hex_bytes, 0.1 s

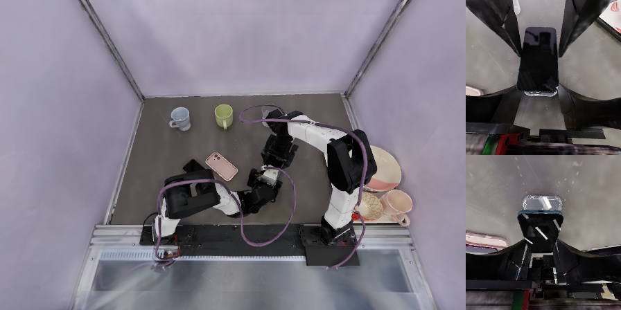R 143 793 394, -2 100 0, 88 2 -48, 72. L 113 829 335, 44 36 82, 88 3 -48, 76. Camera 857, -3 87 48, 100 4 0

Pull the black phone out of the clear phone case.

8407CD7FD8008008005ED81980B7D4802817802007
